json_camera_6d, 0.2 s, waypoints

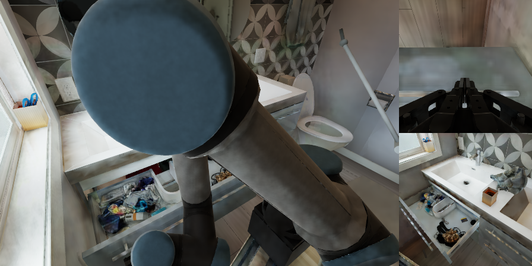R -160 356 592, -26 49 83, -85 29 -44, 1. Camera 522, 0 -83 -55
{"arm": {"position": [-0.160, 0.356, 0.592], "rotation": [0.457, 0.823, -0.336, -0.849, 0.292, -0.440], "gripper": 0.001}}

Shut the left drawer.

{"arm": {"position": [-0.164, 0.366, 0.604], "rotation": [0.455, 0.825, -0.336, -0.850, 0.290, -0.439], "gripper": 0.000}}
